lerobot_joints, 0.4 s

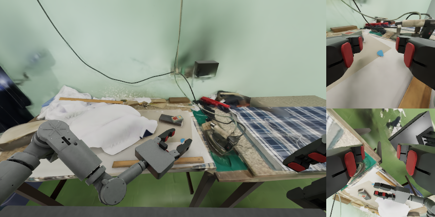R joints 80 37 -23 -107 -32 -109 6, 291 -420 217, 8 12 -99, -79 61 1, 106. L joints 3 92 42 -111 -162 -73 55, 602 -107 56, 71 -67 -21, -69 -72 -5, 106. Torso joints 513. Base. Camera 131 -1 608, 82 1 -58, 1 -100 0
{"right_j1.pos": 80.4, "right_j2.pos": 37.2, "right_j3.pos": -22.5, "right_j4.pos": -107.0, "right_j5.pos": -31.5, "right_j6.pos": -108.9, "right_j7.pos": 6.5, "right_grip.pos": 100, "left_j1.pos": 2.5, "left_j2.pos": 91.8, "left_j3.pos": 41.8, "left_j4.pos": -111.0, "left_j5.pos": -161.8, "left_j6.pos": -73.2, "left_j7.pos": 54.6, "left_grip.pos": 100, "t1.pos": 512.8, "forward.pos": 0.0, "left.pos": 0.0, "turn_left.pos": 0.0}

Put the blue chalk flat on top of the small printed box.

{"right_j1.pos": 80.4, "right_j2.pos": 37.2, "right_j3.pos": -22.5, "right_j4.pos": -107.0, "right_j5.pos": -31.5, "right_j6.pos": -108.9, "right_j7.pos": 6.5, "right_grip.pos": 100, "left_j1.pos": 7.0, "left_j2.pos": 90.9, "left_j3.pos": 39.4, "left_j4.pos": -106.3, "left_j5.pos": -159.0, "left_j6.pos": -70.1, "left_j7.pos": 57.2, "left_grip.pos": 100, "t1.pos": 512.8, "forward.pos": 0.0, "left.pos": 0.0, "turn_left.pos": 0.0}
